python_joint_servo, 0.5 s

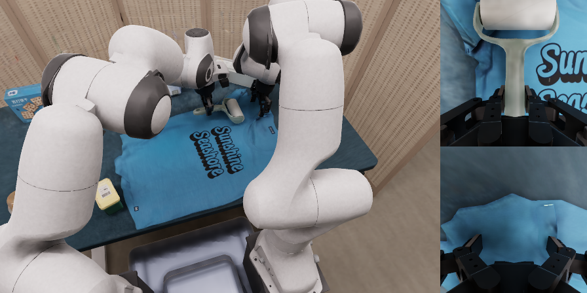R joints -10 34 -7 -116 23 144 10, 561 -391 11, -1 18 -98, -100 0 1, 85. L joints -44 40 8 -93 -10 135 14, 554 -180 75, 1 -6 -100, -100 -1 -1, 24. Camera -198 -10 861, 57 -17 -80, -29 -96 0
right.servo_j([-0.173, 0.588, -0.117, -2.025, 0.410, 2.512, 0.173])
right.gripper.move(0.085)
left.servo_j([-0.767, 0.704, 0.135, -1.625, -0.180, 2.363, 0.236])
left.gripper.move(0.024)

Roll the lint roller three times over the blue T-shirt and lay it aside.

right.servo_j([-0.176, 0.614, -0.110, -2.016, 0.416, 2.532, 0.163])
left.servo_j([-0.738, 0.448, 0.171, -1.893, -0.152, 2.346, 0.286])
left.gripper.move(0.000)
